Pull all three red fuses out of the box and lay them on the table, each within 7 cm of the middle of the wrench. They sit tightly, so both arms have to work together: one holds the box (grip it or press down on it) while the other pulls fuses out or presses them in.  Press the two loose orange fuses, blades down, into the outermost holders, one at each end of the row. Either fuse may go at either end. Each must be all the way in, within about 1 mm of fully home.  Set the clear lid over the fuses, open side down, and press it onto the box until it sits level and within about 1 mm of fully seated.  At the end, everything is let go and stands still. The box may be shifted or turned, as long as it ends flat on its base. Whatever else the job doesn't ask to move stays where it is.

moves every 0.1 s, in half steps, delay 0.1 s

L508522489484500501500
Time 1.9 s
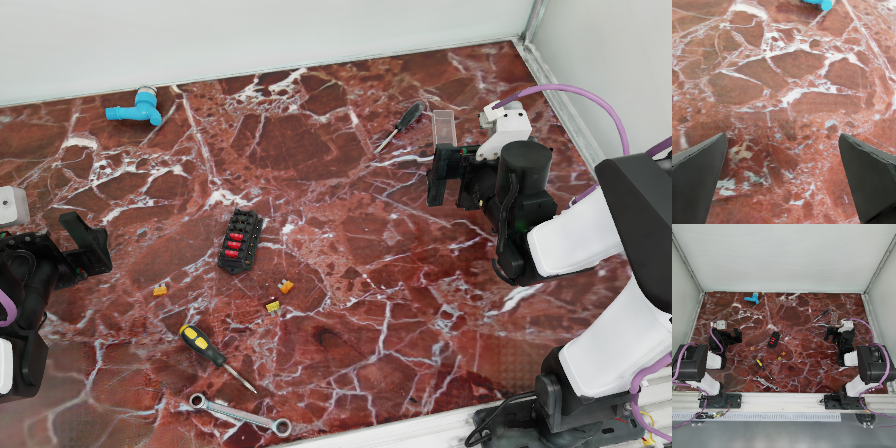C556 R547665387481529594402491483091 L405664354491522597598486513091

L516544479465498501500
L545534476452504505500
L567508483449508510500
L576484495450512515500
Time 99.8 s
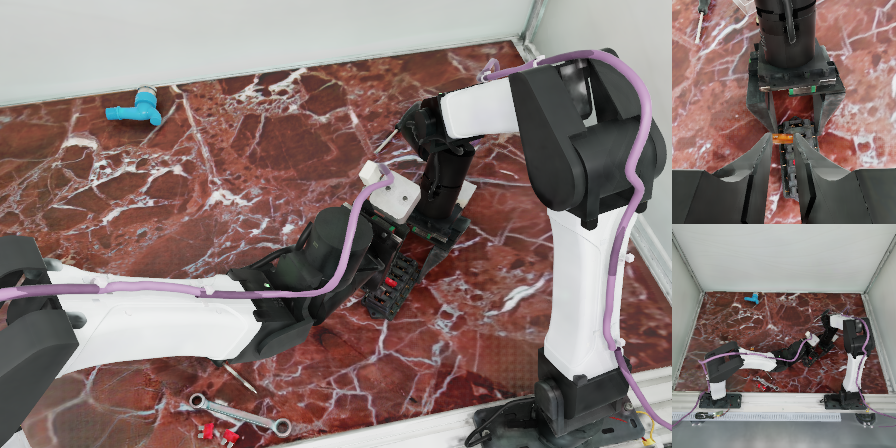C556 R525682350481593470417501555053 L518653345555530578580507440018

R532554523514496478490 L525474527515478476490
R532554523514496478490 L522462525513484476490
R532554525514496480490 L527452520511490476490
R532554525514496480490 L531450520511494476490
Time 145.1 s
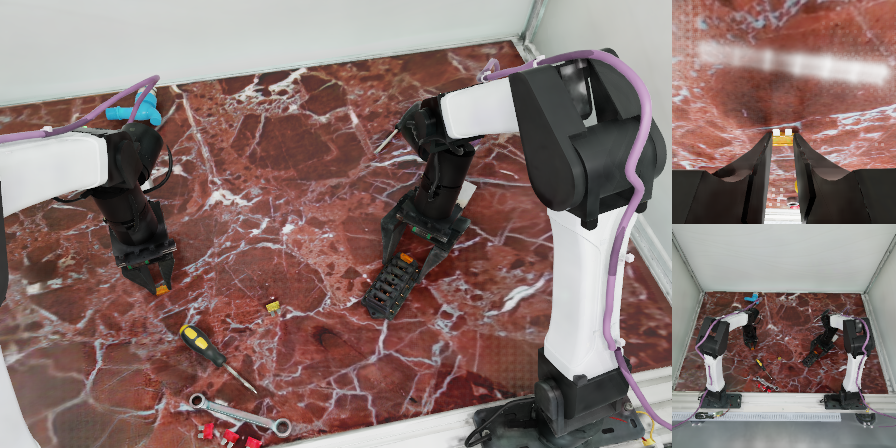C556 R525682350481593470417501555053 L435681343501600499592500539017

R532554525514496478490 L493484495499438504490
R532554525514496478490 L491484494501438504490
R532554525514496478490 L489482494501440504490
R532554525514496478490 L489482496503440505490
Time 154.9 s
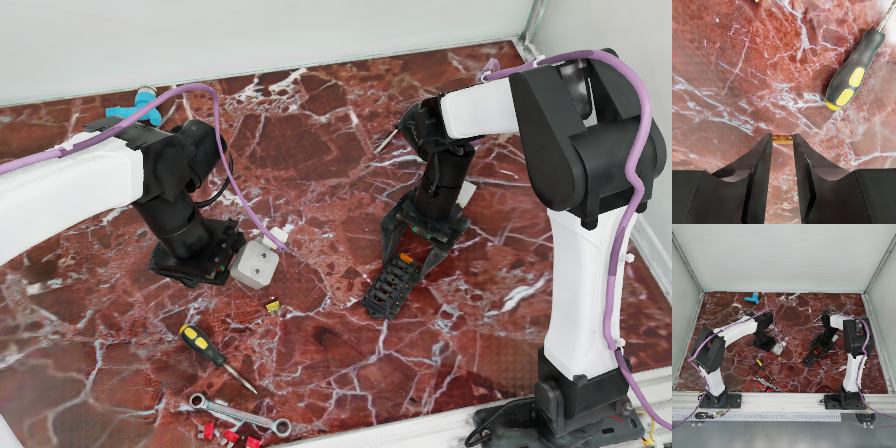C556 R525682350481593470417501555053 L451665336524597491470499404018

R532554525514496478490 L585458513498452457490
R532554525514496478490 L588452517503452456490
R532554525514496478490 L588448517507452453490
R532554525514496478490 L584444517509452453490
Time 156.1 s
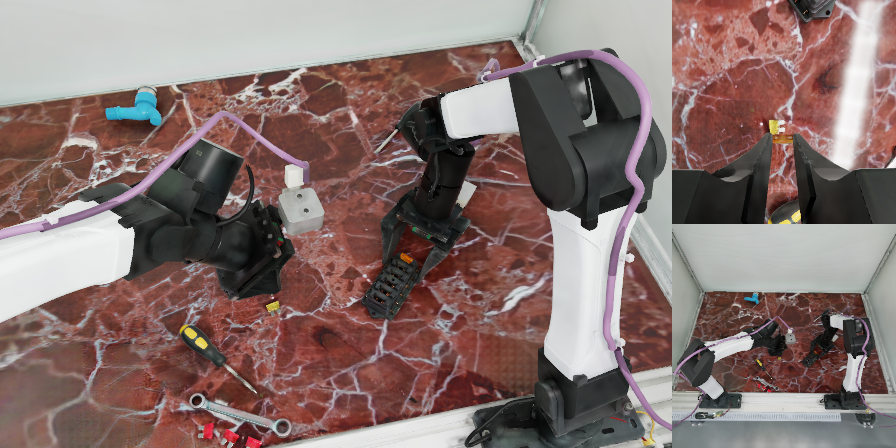C556 R525682350481593470417501555053 L481660332565572524537498407018

R532554525514496478490 L570420538538444454490
R532554525514496478490 L566418539539442455490
R532554525514496478490 L561412543542440453490
R532554525514496478490 L559410542544440454490
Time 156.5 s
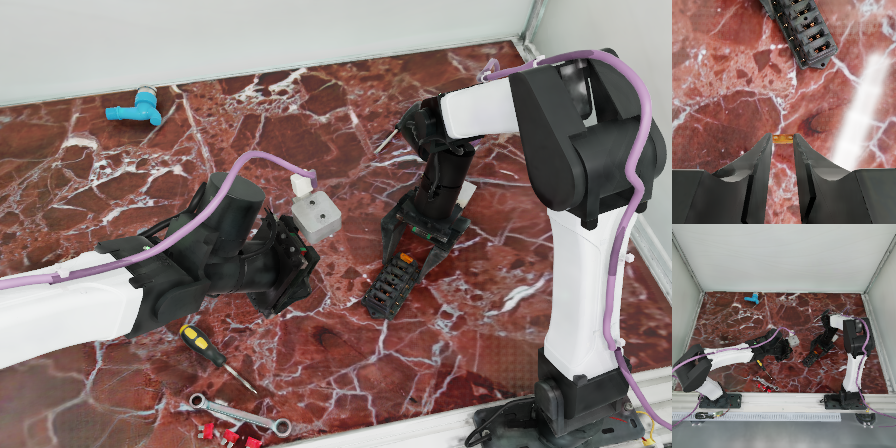C556 R525682350481593470417501555053 L490659331566563542553501415018

R532554525514496478490 L555406539546440454490
R532554525514496478490 L554404537546438454490
R532554525514496478490 L555410531546442454490
R532554525514496478490 L554422525543442457490
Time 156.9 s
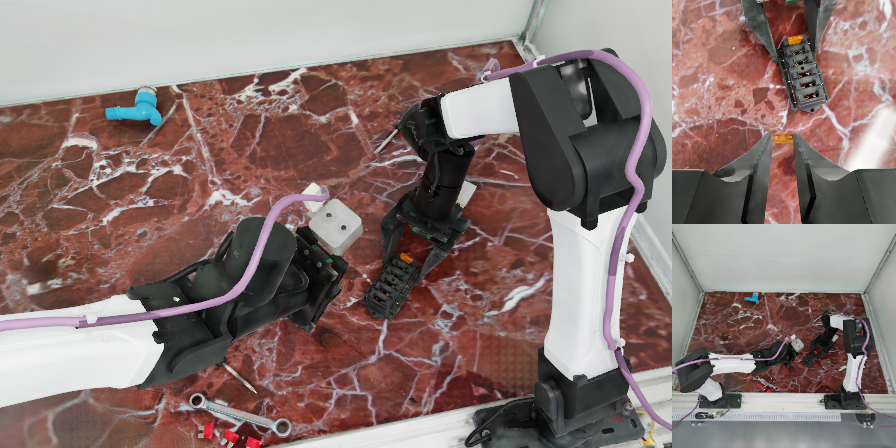C556 R525682350481593470417501555053 L500655330562547563569504428018

R532554525514496478490 L546444527535454466490
R532554525514496478490 L537452530528464471490
R532554525514496478490 L530450536521472474490
R532554525514496478490 L528444536520478473490
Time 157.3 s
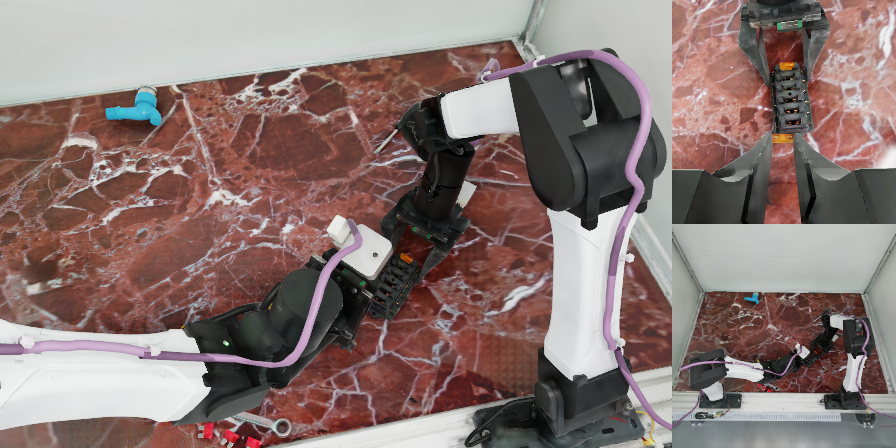C556 R525682350481593470417501555053 L508658329554536576580508440018

R532554525514496478490 L533436529520484473490
R532554525514496478490 L532438523517488475490
R532554525514496478490 L531442520514492478490
R532554525514496478490 L526446521512494482490
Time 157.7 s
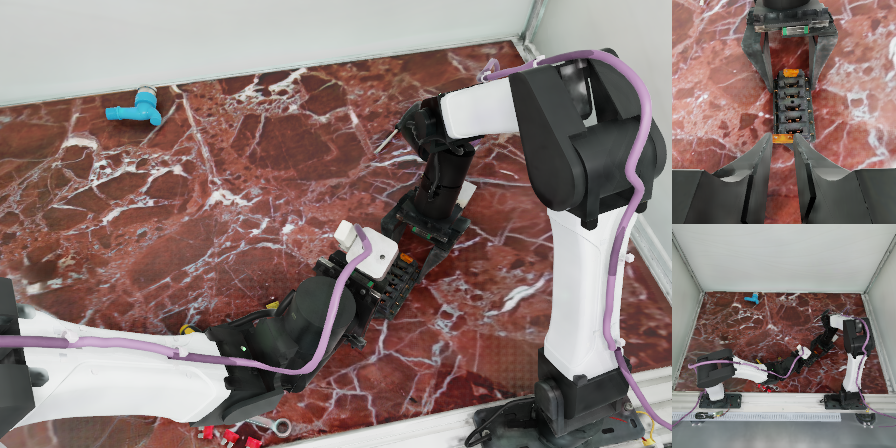C556 R525682350481593470417501555053 L510659330552533579582508443018

R532554525514496478490 L526450521510494482490
R532554525514496478490 L525452519509496483490
R532554525514496478490 L521450518509496483490
R532554525514496478490 L519446518510496482490
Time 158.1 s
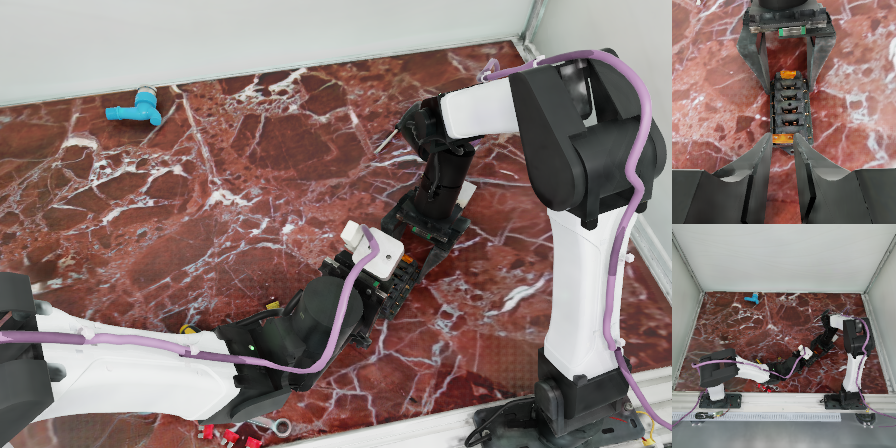C556 R525682350481593470417501555053 L511660331552534579582508443018

R532554525514496478490 L519442518512494482490
R532554525514496478490 L517442518512494482490
R532554525514496478490 L517442518512494482490
R532554525514496478490 L515448515509496483490
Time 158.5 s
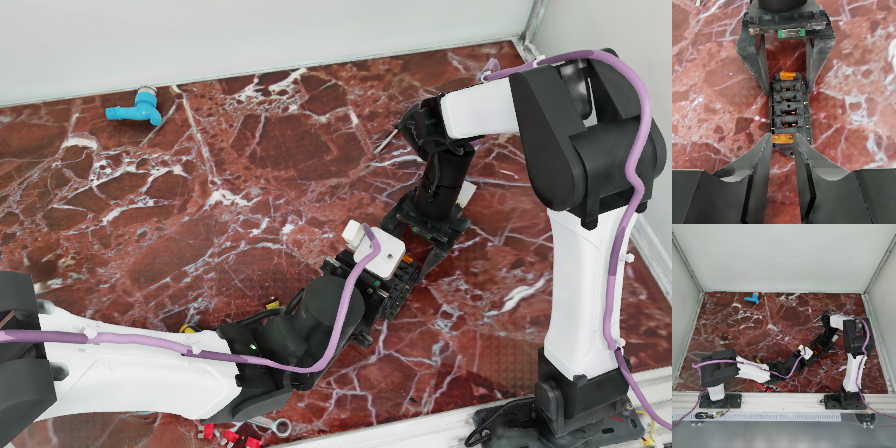C556 R525682350481593470417501555053 L512658332552531579582507443018

R532554525514496478490 L508460512507496487490
R532554525514496478490 L503474507505496493490
R532554525514496478490 L497484504503498496490
R532554525514496478490 L498488502
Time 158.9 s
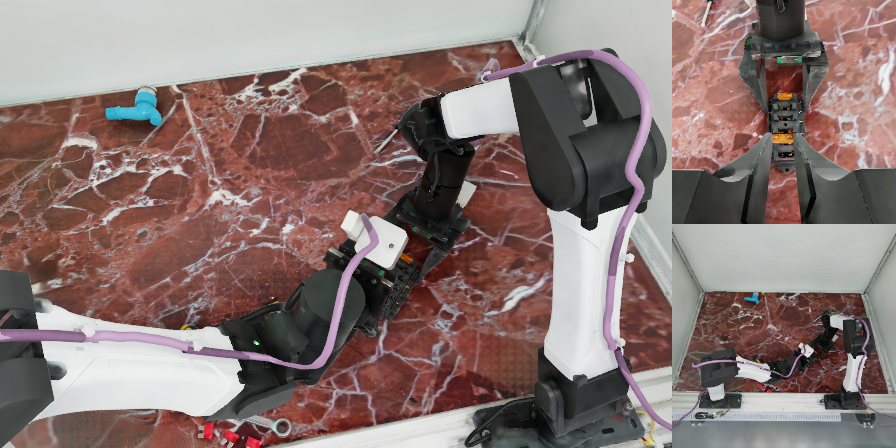C556 R525682350481593470417501555053 L514654333552527581583505445018

R532554525514496478490 L498492500
R532554525514496478490 L498492500
R532554525514496478490 L498496498
R532554525514496478490
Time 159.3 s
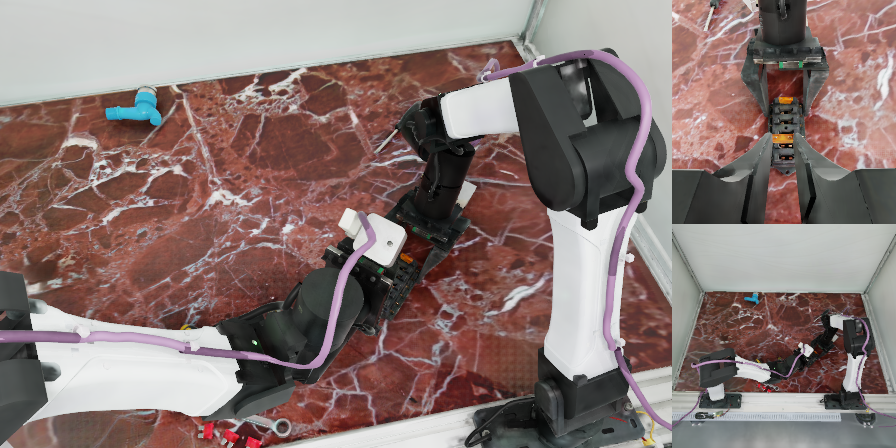C556 R525682350481593470417501555053 L514653333553525581583504445018

R532554525514496478490 L500504498
R532554525514496478490 L498508500
R532554525514496478490 L498508500
R532554525514496478490 L500508498
R532554525514496478490 L500508498
R532554525514496478490 L500506498
R532554525514496478490 L498506500
R532554525514496478490 L500506498
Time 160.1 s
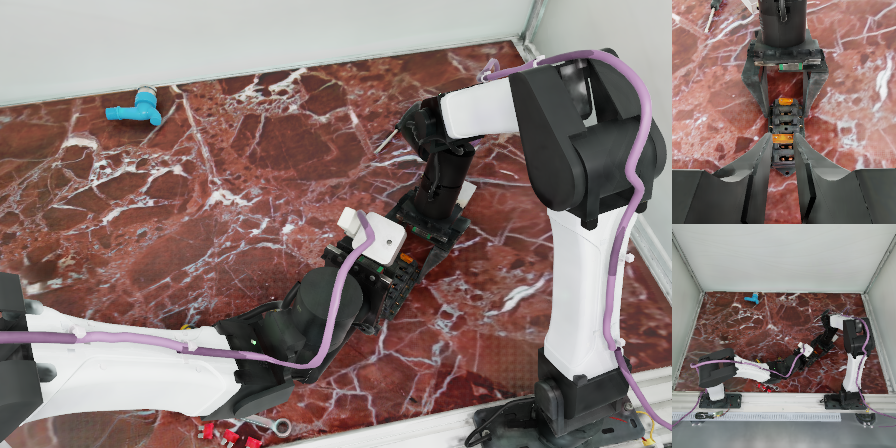C556 R525682350481593470417501555053 L514653333553525581583504445018

R532554525514496478490 L500504498
R532554525514496478490
R532554525514496478490
R532554525514496478490 L506512503501498496490
R532554525514496478490 L511524504504498493490
R532554525514496478490 L513540505503500494490
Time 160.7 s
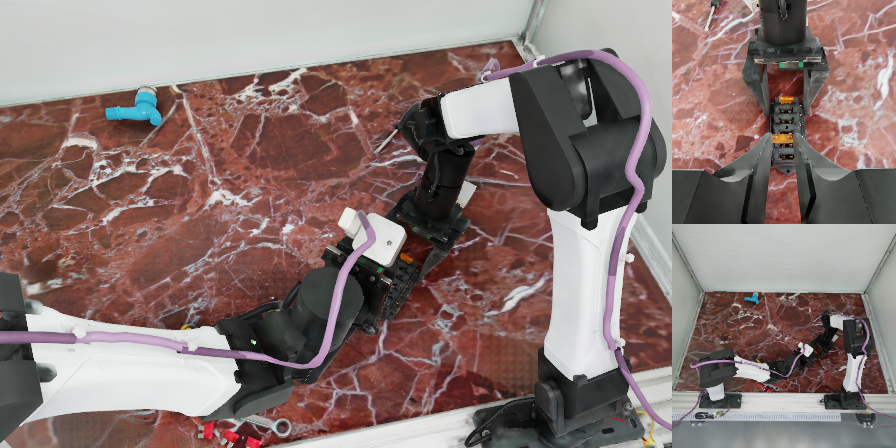C556 R525682350481593470417501555053 L514653333553526581583504445018

R532554525514496478490 L514554503
R532554525514496478490 L508548500
R532554525514496478490 L502540498
R532554525514496478490 L499536496500500498490
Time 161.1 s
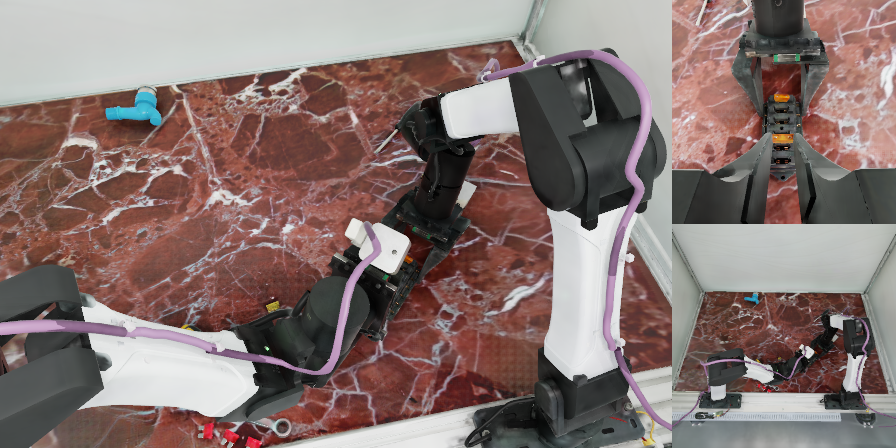C556 R525682350481593470417501555053 L516659334553524581583504445018

R532554525514496478490 L495534495
R532554525514496478490 L493538493
R532554525514496478490 L493538493
R532554525514496478490 L493540493
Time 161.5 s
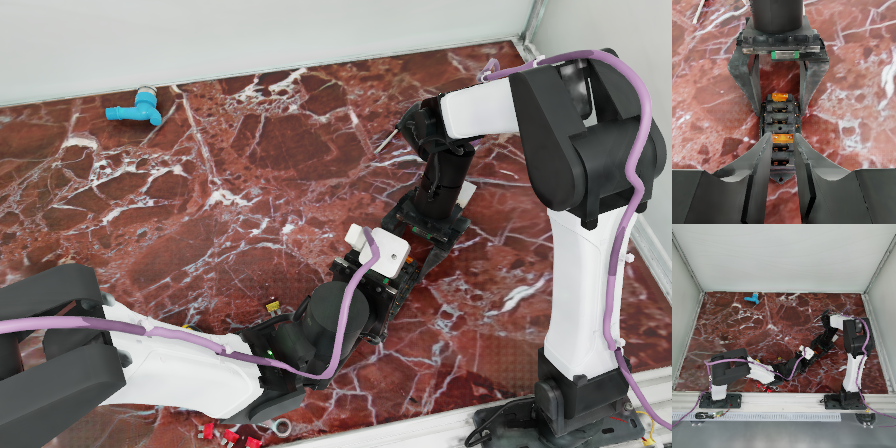C556 R525682350481593470417501555053 L516661334553523581583503445018

R532554525514496478490 L493536493
R532554525514496478490 L491536492497500504490
R532554525514496478490 L491534492
R532554525514496478490 L491532492
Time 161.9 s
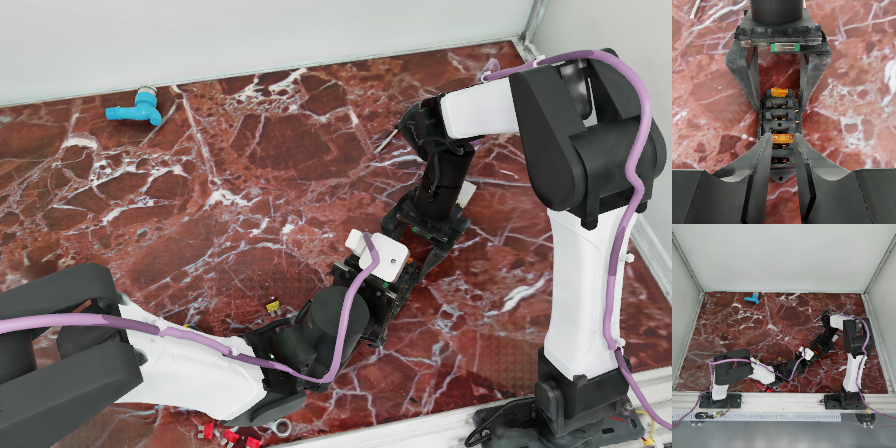C556 R525682350481593470417501555053 L516663334553524581583503445018

R532554525514496478490 L491530492
R532554525514496478490 L489528492
R532554525514496478490 L491524492
R532554525514496478490 L491524492
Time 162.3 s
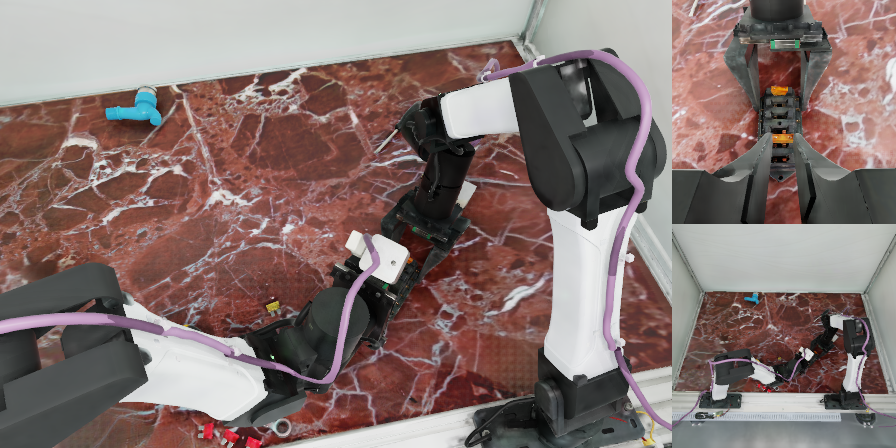C556 R525682350481593470417501555053 L516664334553524581583503445018

R532554525514496478490 L491524492
R532554525514496478490 L493522493
R532554525514496478490 L495514495
R532554525514496478490 L500504498
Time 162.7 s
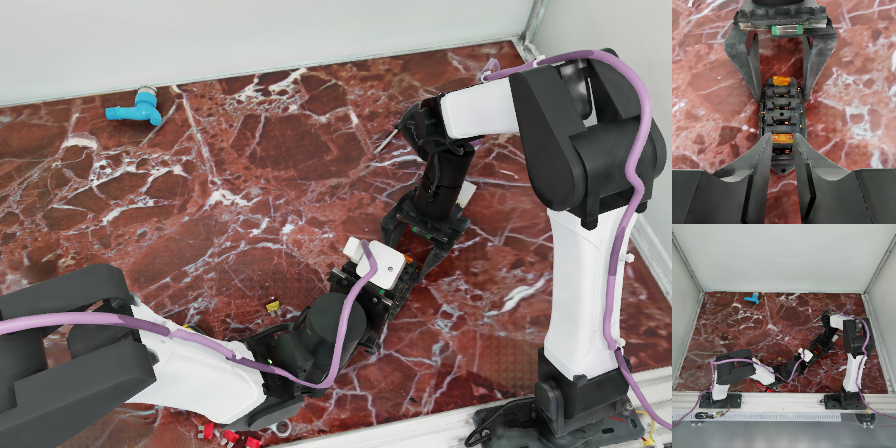C556 R525682350481593470417501555053 L515667333553526581583504445018

R532554525514496478490
R532554525514496478490
R532554525514496478490
R532554525514496478490
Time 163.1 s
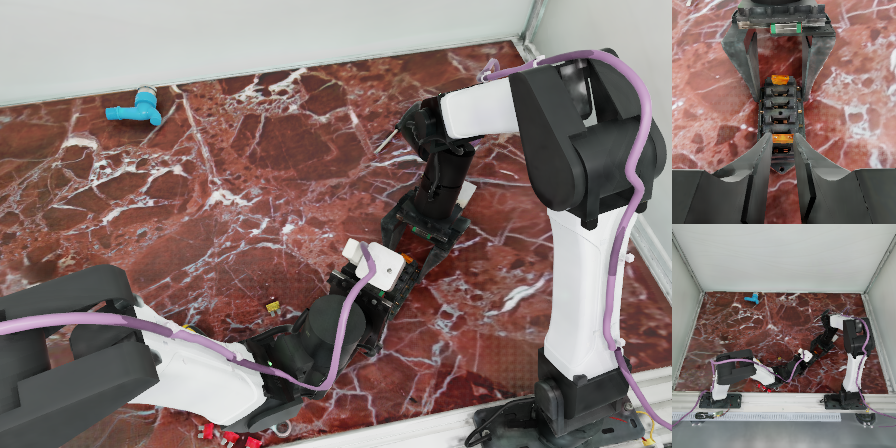C556 R525682350481593470417501555053 L515667333553525581583504445018

R532554525514496478490
R532554525514496478490
R532554525514496478490 L498500502
R532554525514496478490 L496506501499498506490
R532554525514496478490 L492512498496498507490
R532554525514496478490 L490516498496498511490
R532554525514496478490 L489522496493500513490
R532554525514496478490 L489522496493500513490
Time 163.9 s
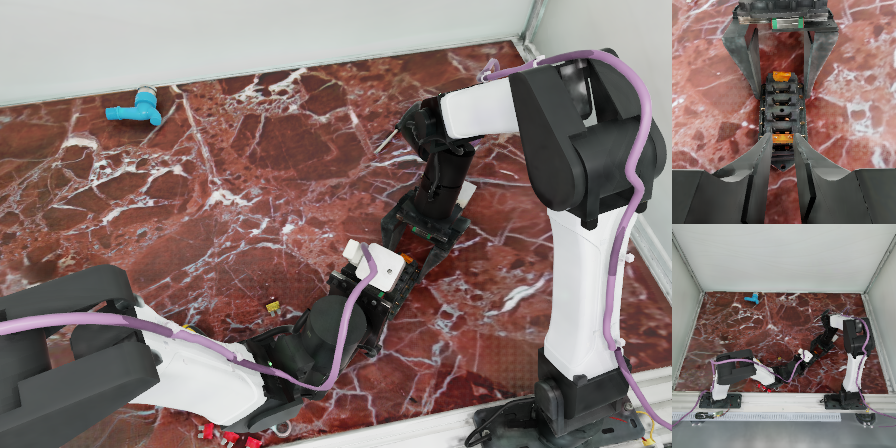C556 R525682350481593470417501555053 L514668333552527581583505445018

R532554525514496478490 L489522496493500513490
R532554525514496478490 L487524495493500513490
R532554525514496478490 L485528493493500517490
R532554525514496478490 L481532492492500519490
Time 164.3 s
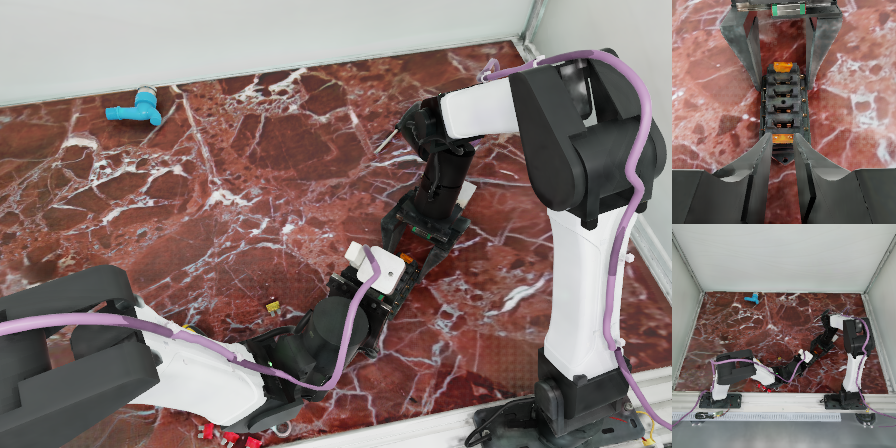C556 R525682350481593470417501555053 L514670333551529581583506445018

R532554525514496478490 L477538491489500522490
R532554525514496478490 L479536492490500520490
R532554525514496478490 L479536492492500521490
R532554525514496478490 L488516498496500511490
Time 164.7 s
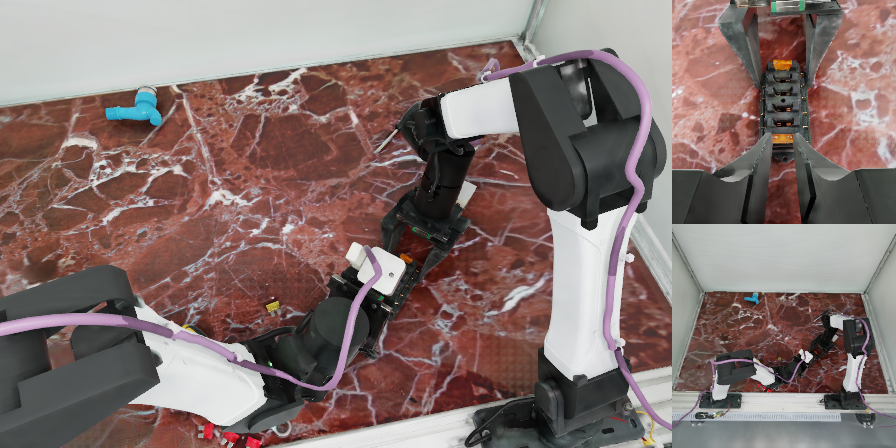C556 R525682350481593470417501555053 L514670332551530580583506445018

R532554525514496478490 L497498504502500502490
R532554525514496478490 L497498504500500502514
R532554525514496478490 L498498502500500502513
R532554525514496478490 L498500502500500502512
R532554525514496478490
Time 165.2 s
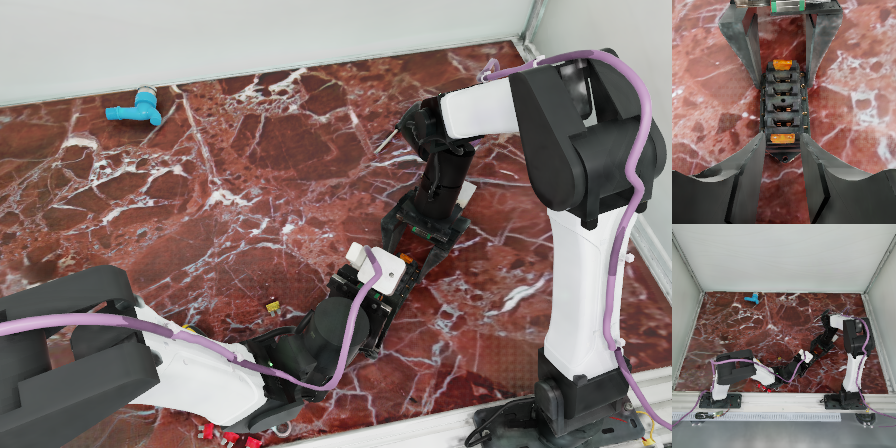C556 R525682350481593470417501555053 L514670332551530580583506445030

R532554525514496478490
R532554525514496478490
R532554525514496478490
R532554525514496478490 L503486505503500496500
R532554525514496478490 L509474508506500491500
R532554525514496478490 L515462509509500483500
R532554525514496478490 L520450512512500478500
R532554525514496478490 L518454510512500480500
R532554525514496478490 L513464509509500485500
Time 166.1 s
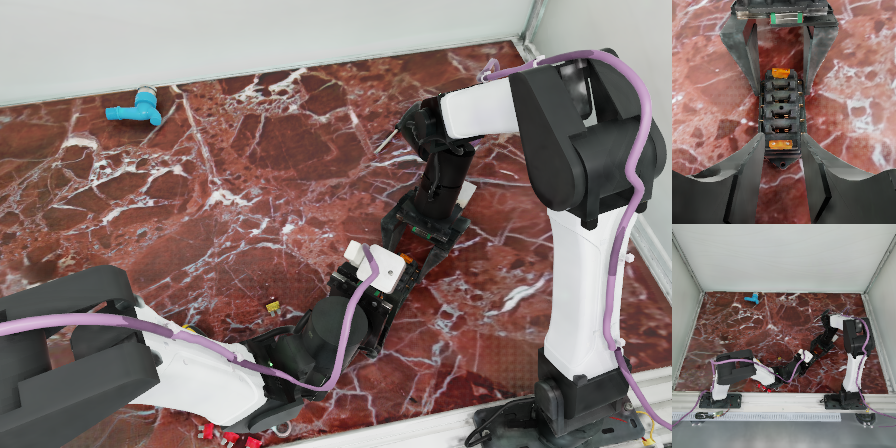C556 R525682350481593470417501555053 L515668333552526581583504445030

R532554525514496478490 L509476506506500491471
R532554525514496478490 L505482505505500495471
R532554525514496478490 L506484503503500494481
R532554525514496478490 L505484505503500494500
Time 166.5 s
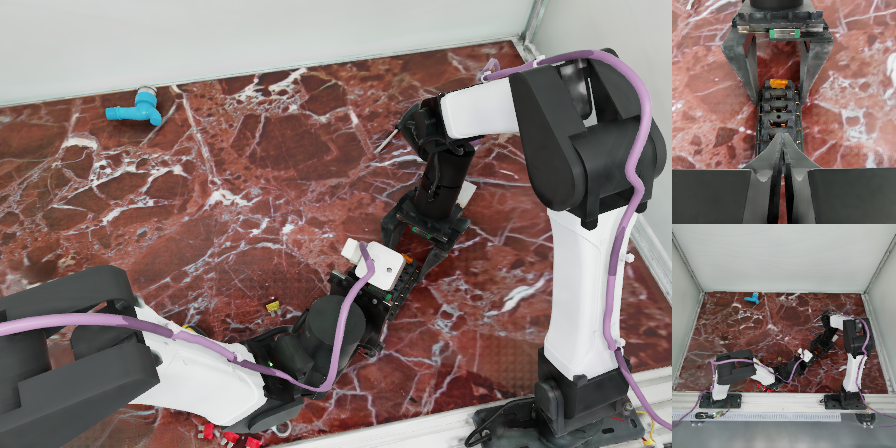C556 R525682350481593470417501555053 L516666333553523581583502445000

R532554525514496478490 L503486505503500494500
R532554525514496478490 L504486503
R532554525514496478490 L504498503500500498500
R532554525514496478490 L502512502498500502500
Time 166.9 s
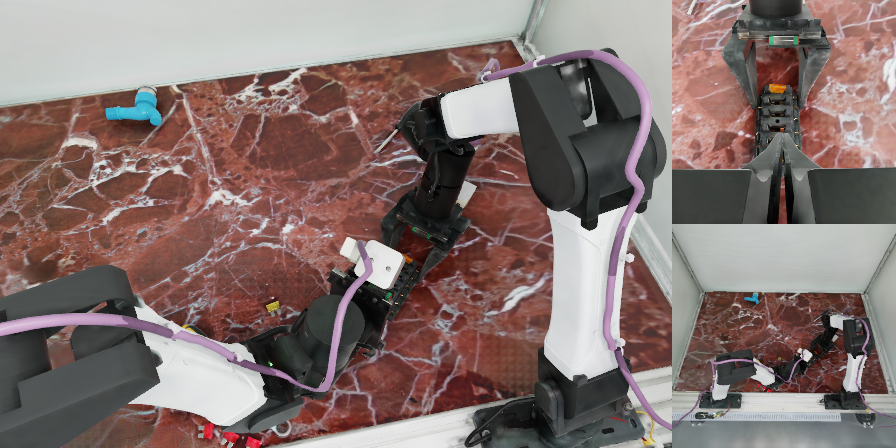C556 R525682350481593470417501555053 L516665334554522582583501445000

R532554525514496478490 L499522504
R532554525514496478490 L499530506495500505500
R532554525514496478490 L496538507495500507500
R532554525514496478490 L494540509493500507500
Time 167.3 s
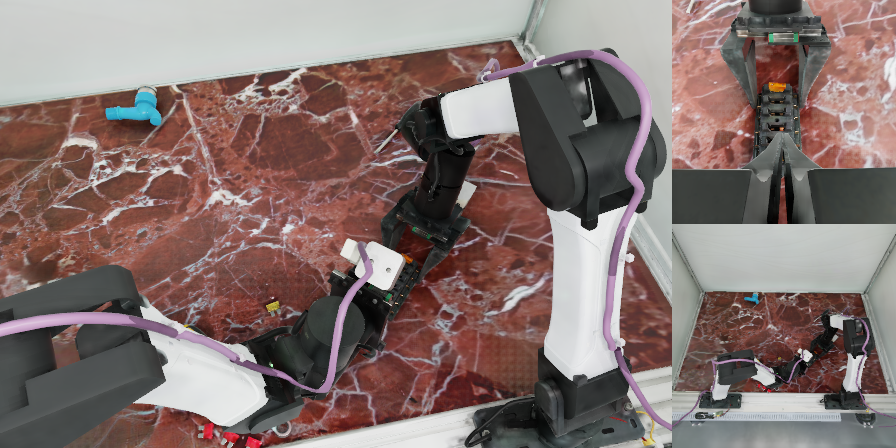C556 R525682350481593470417501555053 L516666334553522582583502445000

R532554525514496478490 L489546504491500513500
R532554525514496478490 L486554499489502516500
R532554525514496478490 L489550496489502514500
R532554525514496478490 L483562491486502520500
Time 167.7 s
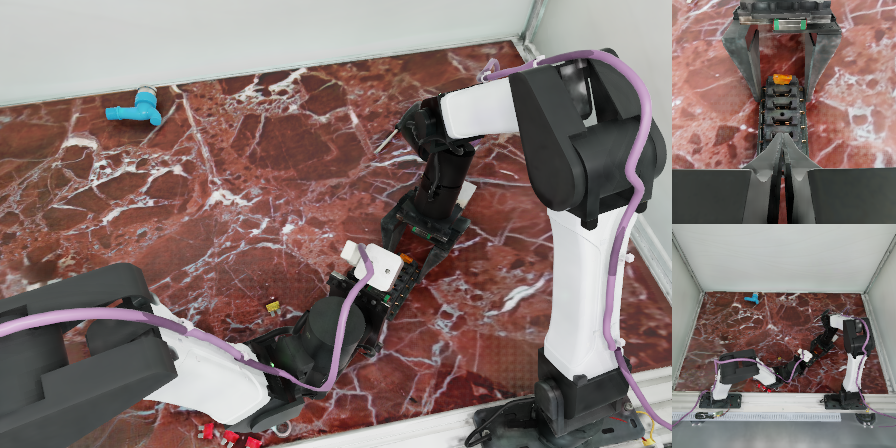C556 R525682350481593470417501555053 L515669334552524582584503446000

R532554525514496478490 L478572488485502524500
R532554525514496478490 L472580486482502527500
R532554525514496478490 L472582486482502527500
R532554525514496478490 L469586484482502529500
R532554525514496478490 L467592481480504531500
R532554525514496478490 L463598481479504533500
R532554525514496478490 L461602478479504535500
R532554525514496478490 L460608476477504536500
R532554525514496478490 L456612475476504538500
R532554525514496478490 L456612475476504540500
R532554525514496478490 L456612475476504540500
R532554525514496478490 L456610475476504538500
R532554525514496478490 L456610475476504538500
R532554525514496478490 L456610475476504538500
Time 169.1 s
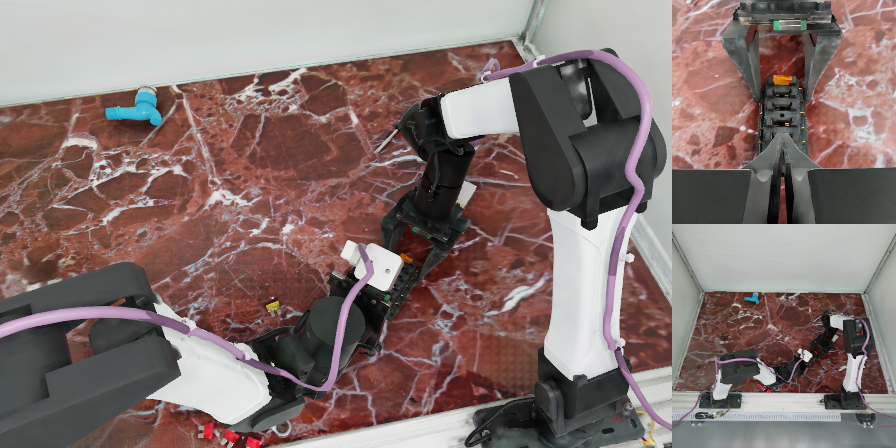C556 R525682350481593470417501555053 L516669335552523582584502446000

R532554525514496478490 L456608473476504538500
R532554525514496478490 L456608473476504540500
R532554525514496478490 L456608473476504540500
R532554525516496479490 L467580479482502529500
R532554525514496478490 L478552488488502520500
R532554525514496478490 L489526494494500509500
R532554525514496478490 L500500500500500502500
R532554525514496478490 L504488503503500496500
R532554525514496478490 L507476505504500491500
R532554525514496478490 L500470500510498490531
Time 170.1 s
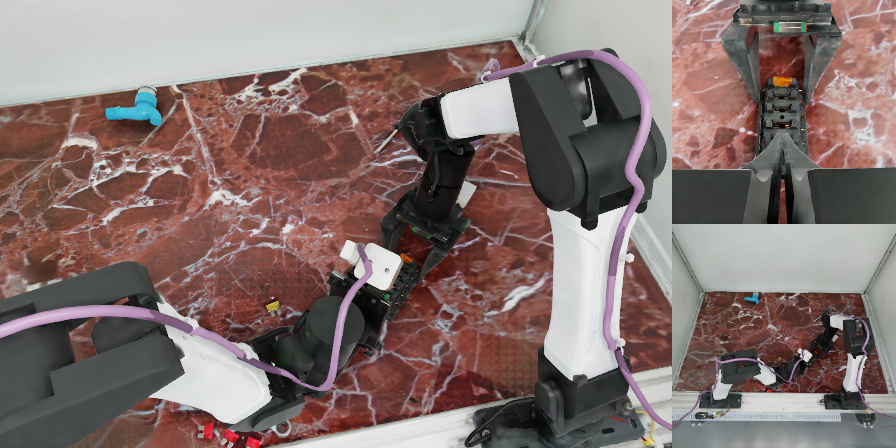C556 R525682350481593470417501555053 L516669335553523582584502446000

R532554525514496478490 L495462495516496489531
R532554525514496478490 L492470490516498493526
R532554525514496478490 L490478490513498496500
R532554525514496478490 L498480491509498498500
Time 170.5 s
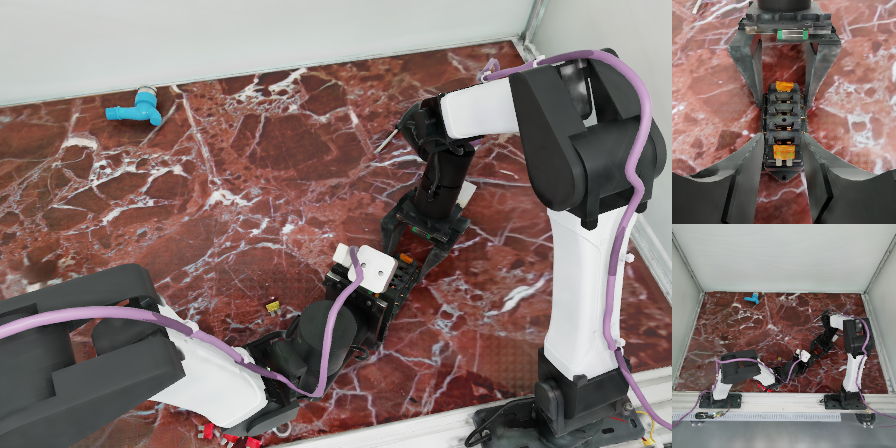C556 R525682350481593470417501555053 L515667335553518583584501446031

R532554525514496478490 L499482496507498497500
R532554525514496478490 L498484498507498497500
R532554525514496478490 L498484500
R532554525514496478490 L498486498
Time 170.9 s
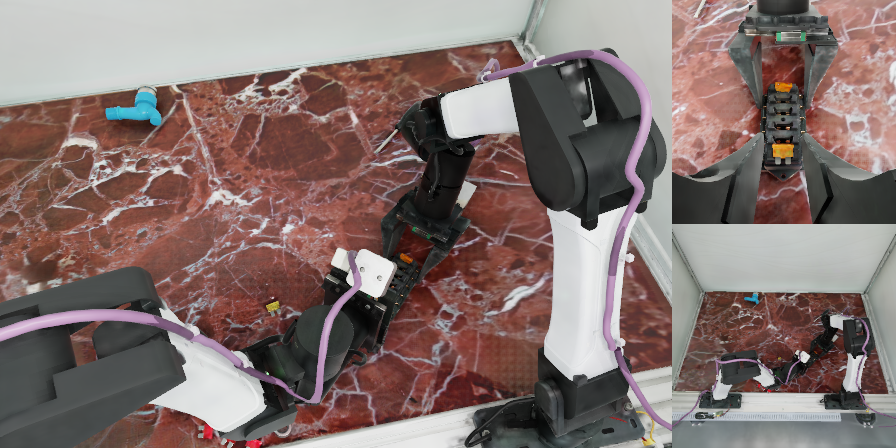C556 R525682350481593470417501555053 L515666334553517583584502446031

R532554525514496478490 L498488498
R532554525514496478490 L498490498
R532554525514496478490 L500492498
R532554525514496478490 L500492500
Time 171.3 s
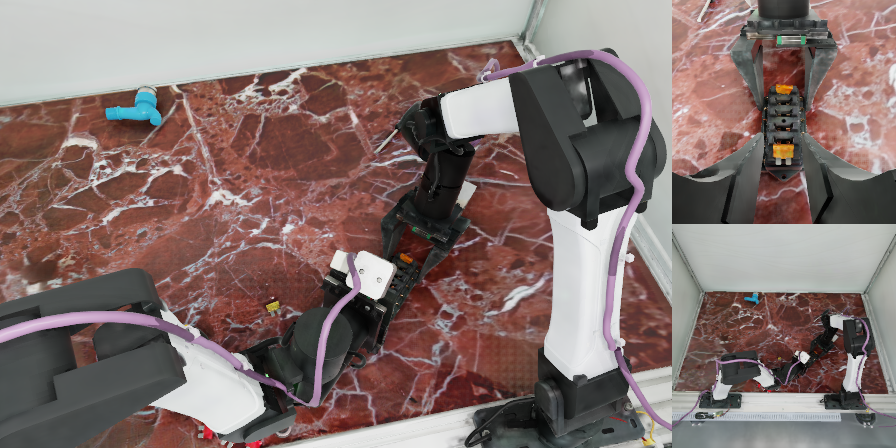C556 R525682350481593470417501555053 L515666334553515584584502446031

R532554525514496478490 L500494500
R532554525514496478490 L500496500
R532554525514496478490
R532554525514496478490 L502496500
R532554525514496478490 L502496500
R532554525514496478490
R532554525514496478490 L502496500
R532554525514496478490 L502496500
R532554525514496478490 L502496500
R532554525514496478490
R532554525514496478490 L502496500
R532554525514496478490
R532554525514496478490
R532554525514496478490
R532554525514496478490
R532554525514496478490
R532554525514496478490
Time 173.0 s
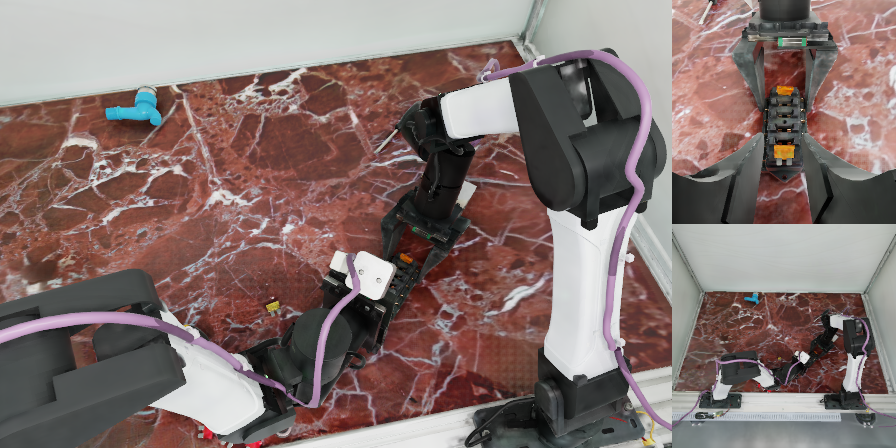C556 R525682350481593470417501555053 L515665334552515584585503447031

R532554525514496478490
R532554525514496478490
R532554525516496479490
R532554525514496478490 L498510500493500505500
R532554525514496478490 L496518499490502510500
R532554525514496478490 L496524499487502514500
R532554525514496478490 L496528499486502511500
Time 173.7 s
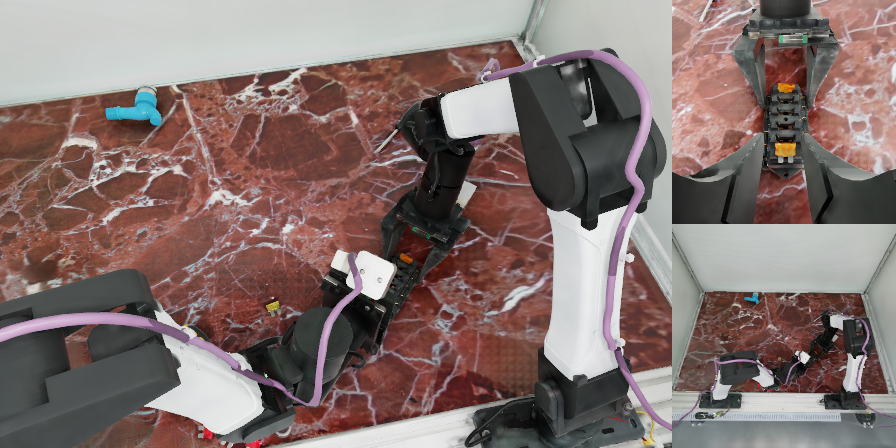C556 R525682350481593470417501555053 L514666334552518584584505447031

R532554525514496478490 L500530498484502511500
R532554525514496478490 L500524500486502507500
R532554525514496478490 L503510505491502504500
R532554525514496478490 L504496511494500499500
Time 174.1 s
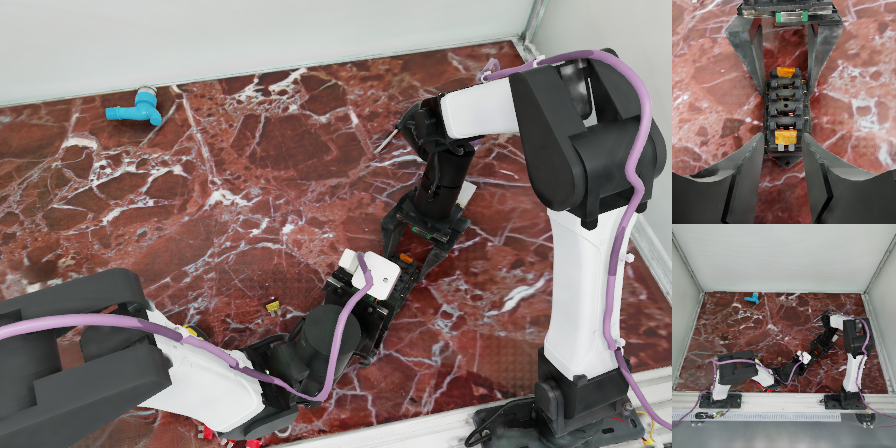C556 R525682350481593470417501555053 L513669333551524582584506446031

R532554525514496478490 L506494513
R532554525514496478490 L504494511
R532554525514496478490 L502498509
R532554525514496478490 L503500507
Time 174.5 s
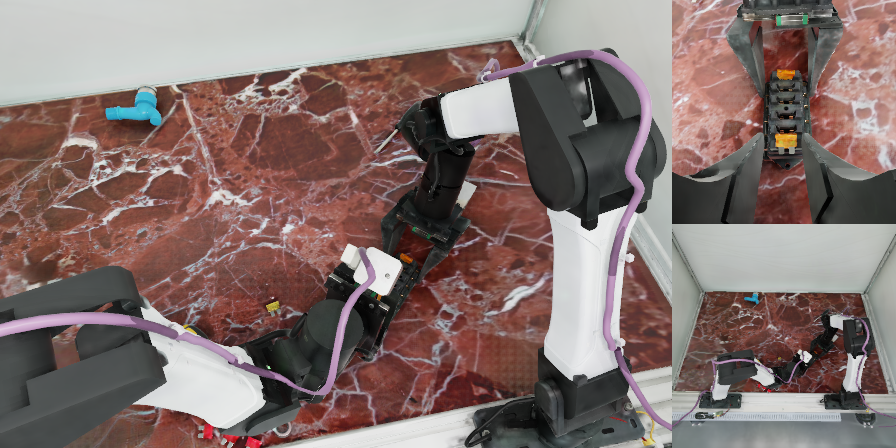C556 R525682350481593470417501555053 L514668333551525582584506446031

R532554525514496478490 L503500507
R532554525514496478490 L503500507
R532554525514496478490 L503498507
R532554525514496478490 L501500504
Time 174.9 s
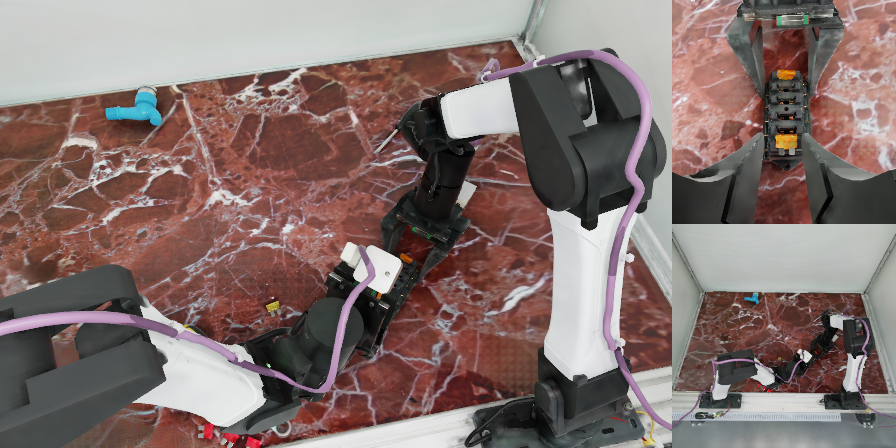C556 R525682350481593470417501555053 L514668334551526582584505446031

R532554525514496478490
R532554525514496478490
R532554525514496478490
R532554525514496478490 L500500500500500500469
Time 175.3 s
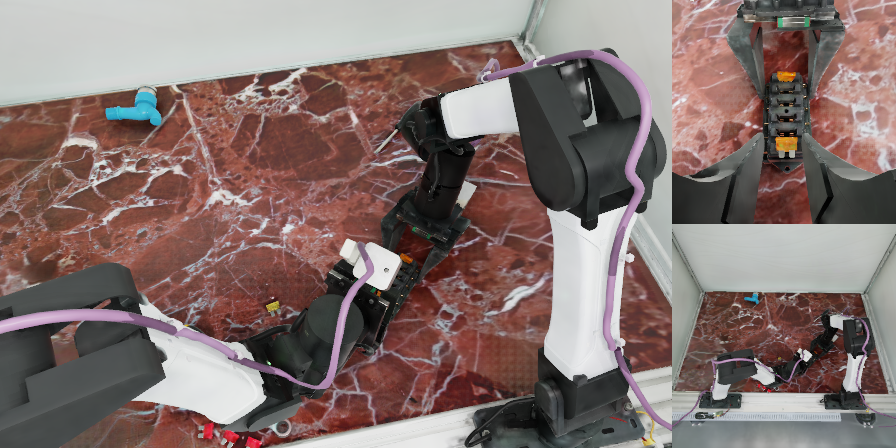C556 R525682350481593470417501555053 L514668334552526582584504446031

R532554525514496478490 L500500500500500500469
R532554525514496478490 L500500500500500500480
R532554525514496478490
R532554525514496478490
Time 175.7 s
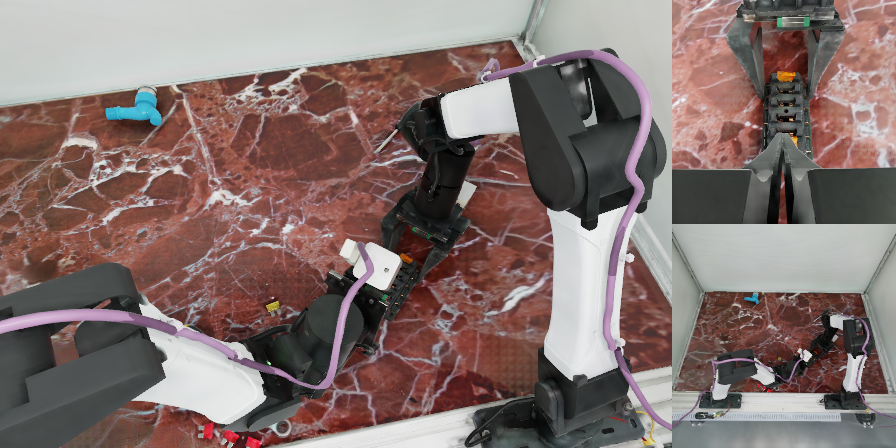C556 R525682350481593470417501555053 L514668334552526582584504446000

R532554525514496478490
R532554525514496478490 L502496500502500498500
R532554525514496478490 L504490503503500496500
R532554525514496478490 L506484503504500493500
R532554525514496478490 L507478504506500491500
R532554525514496478490 L507478504506500491500
R532554525514496478490 L507480504506500491500
R532554525514496478490 L506484503504500493500
R532554525514496478490 L506486503503500494500
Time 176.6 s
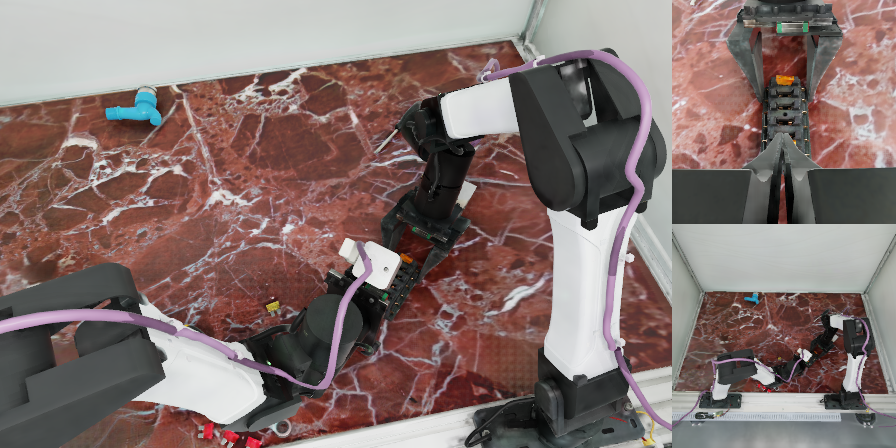C556 R525682350481593470417501555053 L515667334552524582584503446000

R532554525514496478490 L504488503503500494500
R532554525514496478490 L504488503503500494500
R532554525514496478490 L504488503
R532554525514496478490 L504492501
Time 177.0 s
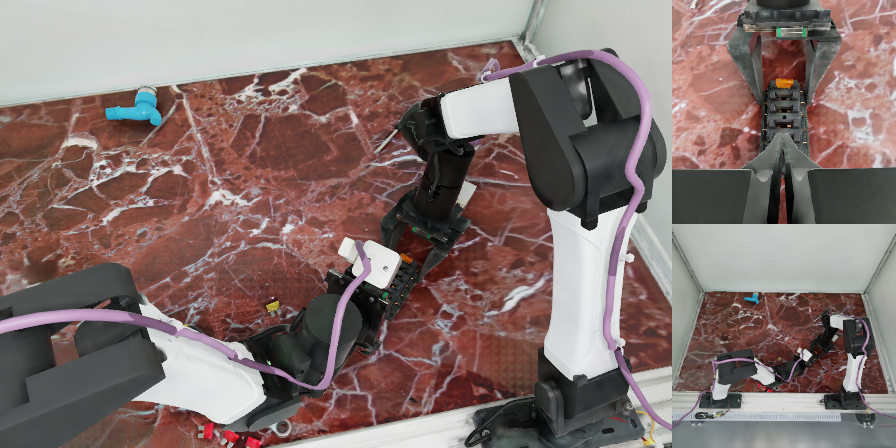C556 R525682350481593470417501555053 L515666334552523582584502446000

R532554525514496478490 L502496500
R532554525514496478490
R532554525514496478490
R532554525514496478490
